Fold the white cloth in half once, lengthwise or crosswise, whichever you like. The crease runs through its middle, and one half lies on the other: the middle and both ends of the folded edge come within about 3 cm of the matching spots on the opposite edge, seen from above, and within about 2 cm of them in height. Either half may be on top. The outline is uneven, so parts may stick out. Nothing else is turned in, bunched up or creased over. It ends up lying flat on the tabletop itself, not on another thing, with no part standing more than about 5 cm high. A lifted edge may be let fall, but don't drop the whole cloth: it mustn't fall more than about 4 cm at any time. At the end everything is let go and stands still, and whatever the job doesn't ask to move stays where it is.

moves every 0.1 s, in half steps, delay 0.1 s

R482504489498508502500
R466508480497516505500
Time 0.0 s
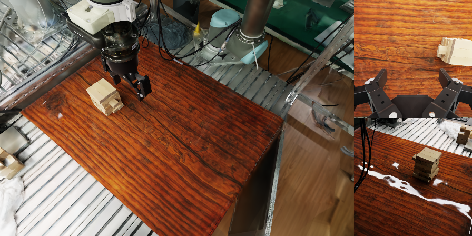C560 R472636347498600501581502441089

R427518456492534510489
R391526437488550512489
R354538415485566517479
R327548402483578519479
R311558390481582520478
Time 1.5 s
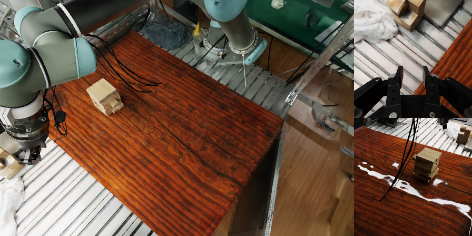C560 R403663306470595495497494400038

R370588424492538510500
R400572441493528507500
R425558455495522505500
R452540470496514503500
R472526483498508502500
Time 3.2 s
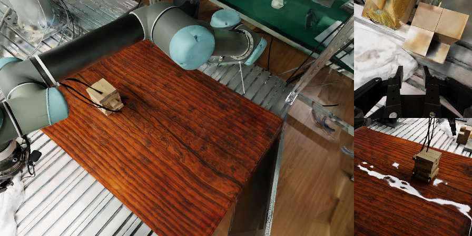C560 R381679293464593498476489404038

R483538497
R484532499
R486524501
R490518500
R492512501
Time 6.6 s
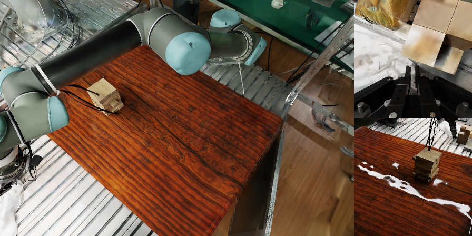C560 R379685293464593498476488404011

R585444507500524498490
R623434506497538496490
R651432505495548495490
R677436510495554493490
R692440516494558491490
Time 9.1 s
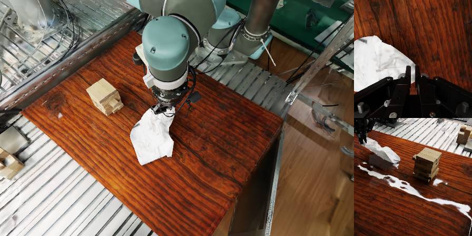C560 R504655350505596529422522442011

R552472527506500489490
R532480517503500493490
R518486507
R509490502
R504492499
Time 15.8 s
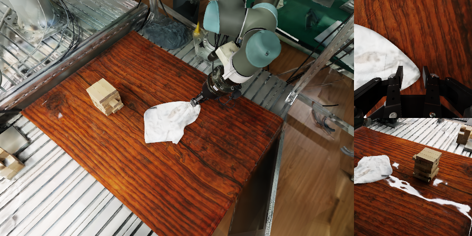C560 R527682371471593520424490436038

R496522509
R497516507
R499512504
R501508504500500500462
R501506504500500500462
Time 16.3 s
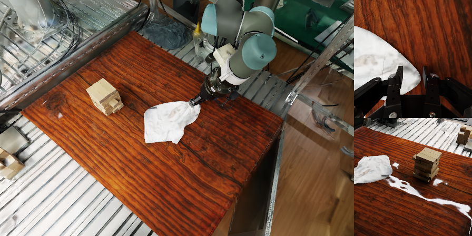C560 R526684371471593520424490436038

R503504504500500500462
R503504504
R503502504500500500476
R502502502500500500491
R500500502500500500493
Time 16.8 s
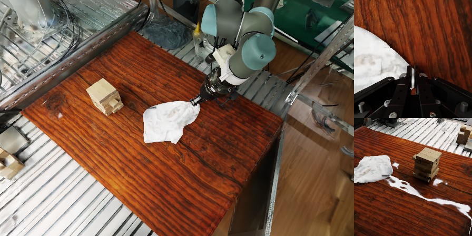C560 R526685372471593520423490436008

R500500500500500500493
R500500500500500500493
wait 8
R505482503500494498493
R509464506498488498493
R512432508495482495493
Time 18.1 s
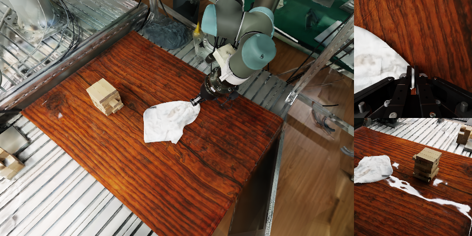C560 R526685372471593520424490436008

R511404506490478492493
R497380496494484481493
R484362489500492469493
R460358471512500457493
R439358456523506447493
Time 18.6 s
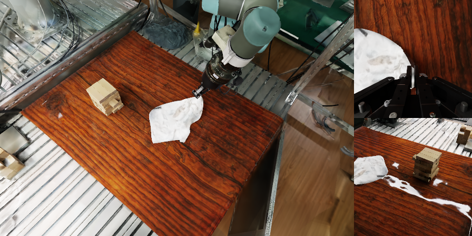C560 R527671372476596516429494430008

R425380447527508448493
R418400442527508450493
R427428448525508459493
R437450455521506468493
R456470469514504479493
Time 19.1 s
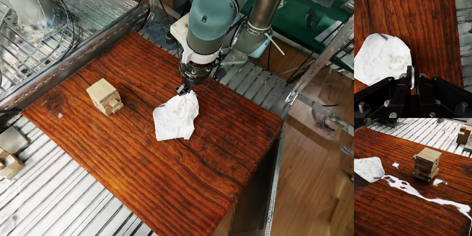C560 R517654364501596529428521433007

R472484481508502488493
R484492491505500493493
R493496495
R496498499
hold
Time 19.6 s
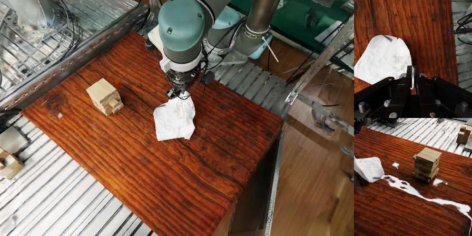C560 R512651361508594533429529435007

hold
hold
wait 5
R495504483505500493493
R488508466512498486493
R473516442520498474493
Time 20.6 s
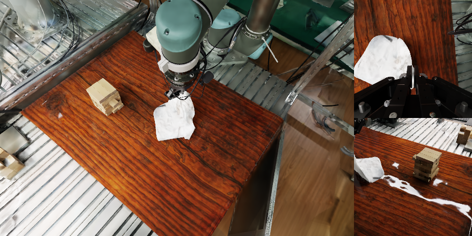C560 R512651361509594534430530435007

R460524426526498467493
R447532420529498460493
R439540420531500458493
R430550427531502458493
R425558434531504460493
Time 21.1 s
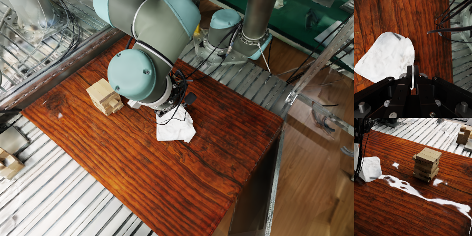C560 R506654351524586546437549440007

R429564444530504464493
R434568451529506468493
R441572458526506473493
R448576463524506477493
R458570469519506480493
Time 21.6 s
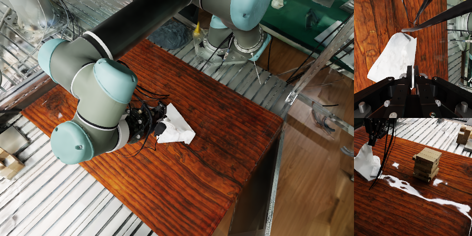C560 R496663342539572557446568450007

R467564476516504485493
R479546484510504490493
R486532490507502493493
R493518495505502495493
R495510497
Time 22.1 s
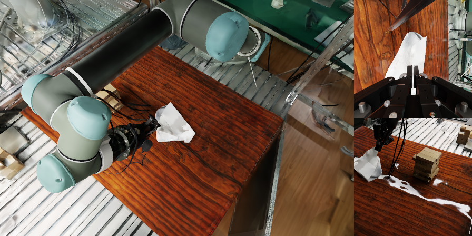C560 R491672339546565561451576457007

R498504498
hold
hold
hold
hold
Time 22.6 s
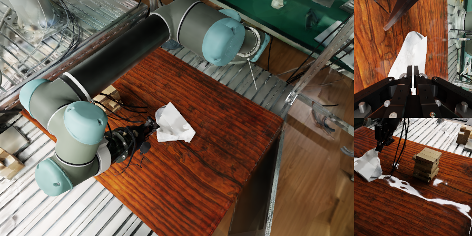C560 R490673338547563562451577458007

hold
hold
R500500500498500502527
R500500500498500502527
R500500500498500502527
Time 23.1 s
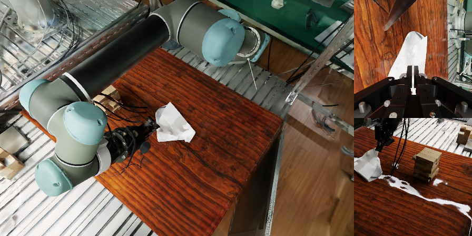C560 R490673338547563562451577458007

R500498500500500500527
R500498500500498500516
hold
hold
hold
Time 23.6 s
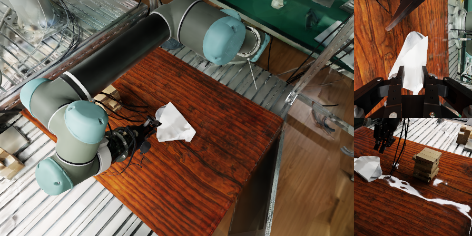C560 R490673338546564562451576458034

hold
hold
hold
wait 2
R492488487
R481476475
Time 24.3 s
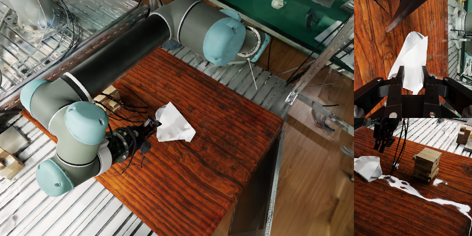C560 R490673338546564562451577458034

R479438463494502509500
R482404455489504518500
R490384455479504532500
R501374459473506544500
R506386468471506544500
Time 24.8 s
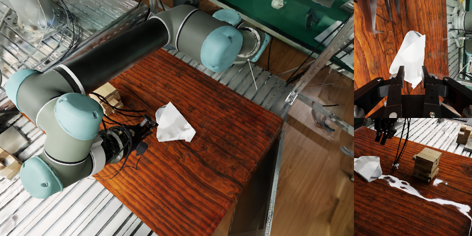C560 R488663333542569559446572455034

R510402476473504542500
R507432484481504530500
R506456491488502521500
R503474495494502511500
R502486498497500507500
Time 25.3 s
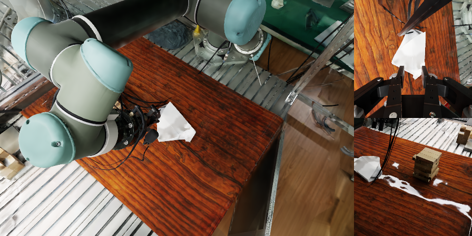C560 R489651329530582550434555449034

R500492500
R500494500
R500496500
hold
hold
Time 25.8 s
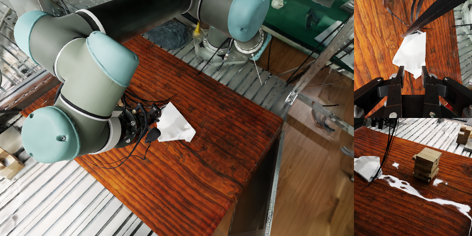C560 R489649329528583549432553449034

hold
hold
hold
hold
hold
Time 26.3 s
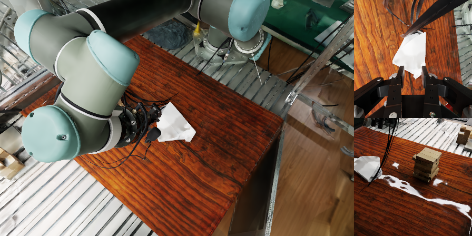C560 R489649329528583549432553449034

hold
hold
hold
hold
hold
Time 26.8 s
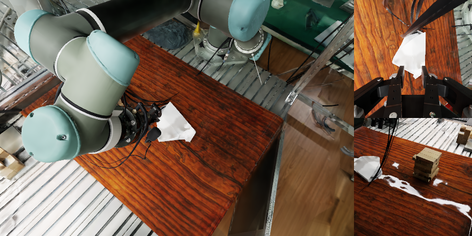C560 R489649329528583549432553449034

hold
hold
hold
hold
hold
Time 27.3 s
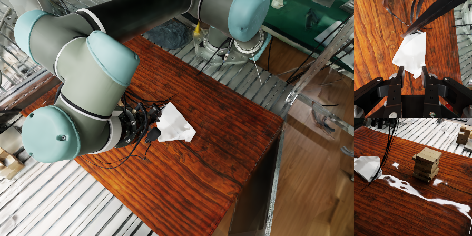C560 R489649329528583549432553449034

done
